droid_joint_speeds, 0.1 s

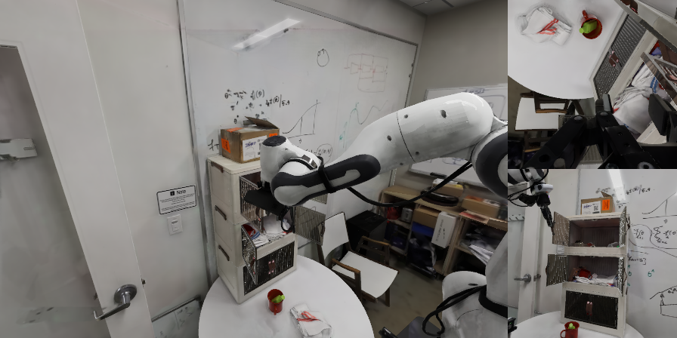R joints 36 -7 -18 -123 -24 127 93, 562 113 687, 28 -22 -94, 86 49 14, 40. Camera -21 505 1105, 84 -44 -31, -47 -88 -2

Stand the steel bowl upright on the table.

[-0.06, 0.01, -0.24, -0.03, 0.33, 0.18, -0.57, 0.54]
